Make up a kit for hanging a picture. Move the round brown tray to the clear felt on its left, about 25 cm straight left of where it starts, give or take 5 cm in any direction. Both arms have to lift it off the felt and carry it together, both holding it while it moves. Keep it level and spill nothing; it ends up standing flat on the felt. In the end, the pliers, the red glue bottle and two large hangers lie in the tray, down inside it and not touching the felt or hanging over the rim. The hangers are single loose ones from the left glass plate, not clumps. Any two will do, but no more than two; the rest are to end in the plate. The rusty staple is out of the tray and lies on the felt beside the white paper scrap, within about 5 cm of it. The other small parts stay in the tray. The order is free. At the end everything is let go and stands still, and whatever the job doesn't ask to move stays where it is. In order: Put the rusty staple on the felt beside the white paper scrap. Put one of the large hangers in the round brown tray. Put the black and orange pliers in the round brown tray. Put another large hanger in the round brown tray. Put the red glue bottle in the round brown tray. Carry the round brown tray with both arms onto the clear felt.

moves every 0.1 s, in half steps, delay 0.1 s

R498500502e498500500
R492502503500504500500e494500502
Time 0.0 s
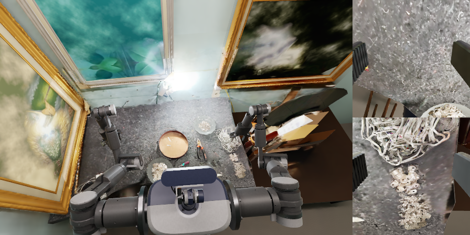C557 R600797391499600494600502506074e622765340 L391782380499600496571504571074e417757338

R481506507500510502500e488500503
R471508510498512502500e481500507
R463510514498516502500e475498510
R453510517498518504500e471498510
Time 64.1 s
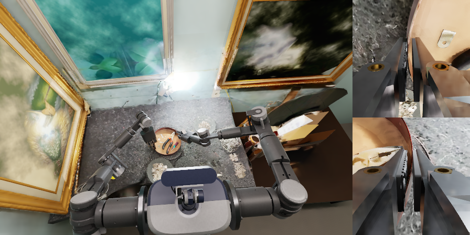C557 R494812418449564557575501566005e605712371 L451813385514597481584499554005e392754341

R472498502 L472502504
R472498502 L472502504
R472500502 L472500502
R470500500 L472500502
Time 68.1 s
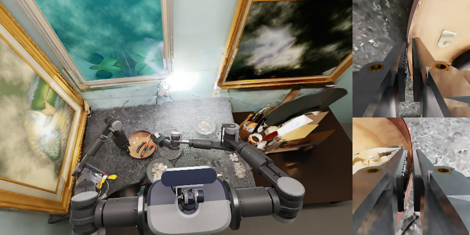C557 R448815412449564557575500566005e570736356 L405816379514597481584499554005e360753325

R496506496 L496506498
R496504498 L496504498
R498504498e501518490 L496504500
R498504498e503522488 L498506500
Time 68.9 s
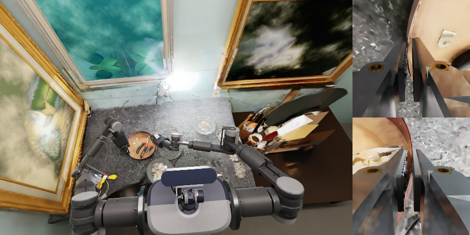C557 R447817411449564557575501566005e570741354 L405818379514597481584499554005e360754324

R498506498e501520488 L498506500
R498504498e503522488 L498504500
R498506496 L498504500
R498506498 L498506500
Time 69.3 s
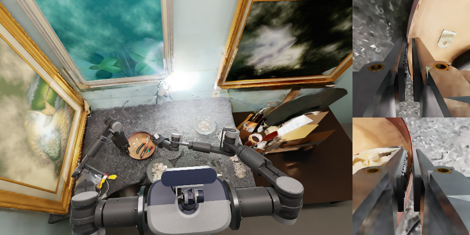C557 R447817411449564558575500566005e569744352 L404818379514597481584498554005e360754323

R498506498 L498506500
R498504498 L498504500
Re503512492
Re503512492
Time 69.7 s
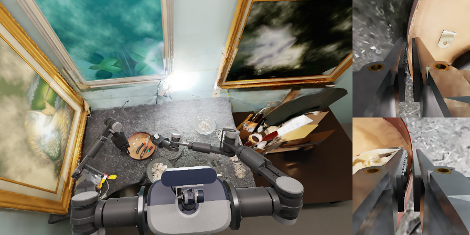C557 R446817412449564558575500566005e569744352 L404819379514597481584499554005e360754323

R500504496
hold
hold
R500492498500500500519 L500490500500498500520
R500482498500500500519 L498478500500498502520
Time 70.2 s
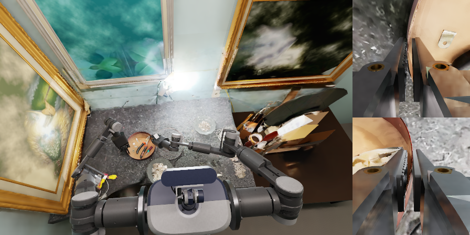C557 R447818411449564557575500566009e569745351 L404819378513597481583499556009e359754323

R500478498500500500515 L500472500502502500515
R498474500 L502472502
R498474500 L500472502
R498474502e504502500 L502472502
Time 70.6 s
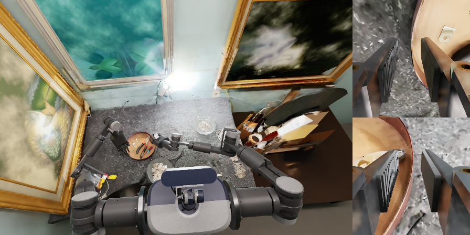C557 R447814410449564557575500566022e570744352 L403813378513597481583500556023e359753324

R498476502e504504498 L502472502
R500476500 L500472502
R500486498 L500484502
L502496502
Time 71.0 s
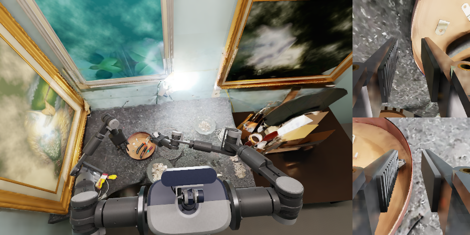C557 R447809411449564557575500566022e571744353 L403808378513597482583500556023e358751325

hold
hold
hold
hold
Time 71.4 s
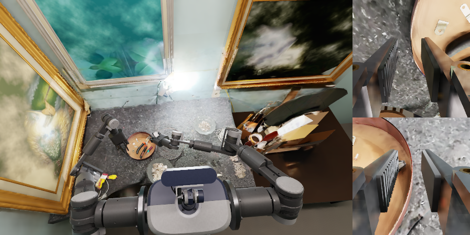C557 R447809411449564557575500566022e571744353 L403808378513597482583500556023e358751326

hold
hold
hold
hold
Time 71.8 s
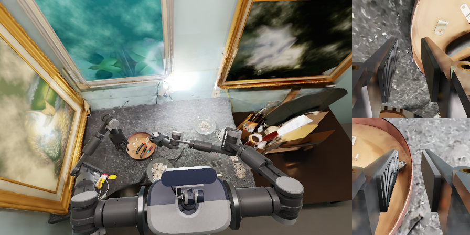C557 R447809411449564557575500566022e571744353 L403808378513597482583500556023e358751326

hold
hold
hold
hold
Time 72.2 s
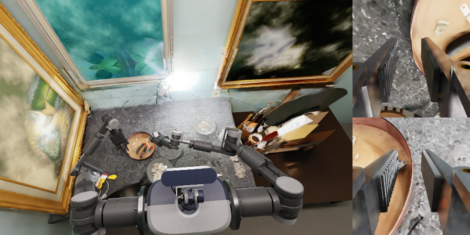C557 R447809411449564557575500566022e571744353 L403808378513597482583500556023e358751326

done
